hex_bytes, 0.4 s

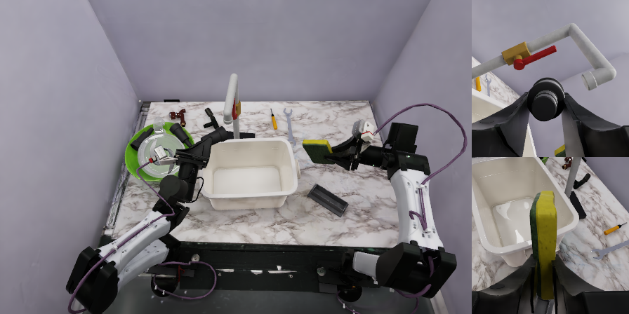R 265 674 431, -90 18 40, 38 -11 92, 13. L -113 664 474, 16 -27 95, 26 -92 -30, 36. Camera 974, -2 85 53, 100 3 0

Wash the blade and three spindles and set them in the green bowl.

800800800800800800FFF81D7E080081C80F818FFF
